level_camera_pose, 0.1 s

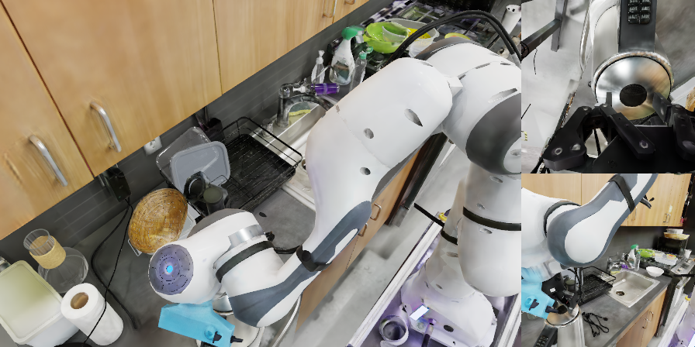R -78 792 353, 13 93 35, -95 2 31, 61. Camera 1052, 0 76 65, 100 0 0
R480698338513593535405502531061

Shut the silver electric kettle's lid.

R481701340512593536404501529060
